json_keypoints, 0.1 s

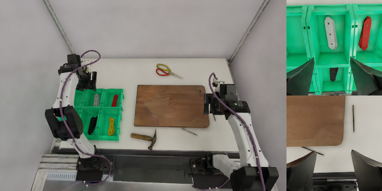R 250 -306 176, 55 -1 -83, -1 -100 0, 70. L 378 366 174, 42 -1 -91, -1 -100 1, 70. Camera -153 13 975, 52 4 -85, 3 -100 -3
{"right": {"points": [183.6, -305.3, 275.5, 250.4, -261.5, 175.4, 249.4, -351.3, 175.7]}, "left": {"points": [327.6, 367.1, 282.6, 377.6, 321.0, 174.0, 378.1, 410.7, 173.2]}}

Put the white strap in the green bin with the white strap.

{"right": {"points": [183.6, -305.4, 275.5, 250.4, -261.4, 175.3, 249.3, -351.7, 175.6]}, "left": {"points": [322.1, 365.3, 295.0, 371.6, 319.7, 186.0, 372.2, 409.7, 185.7]}}
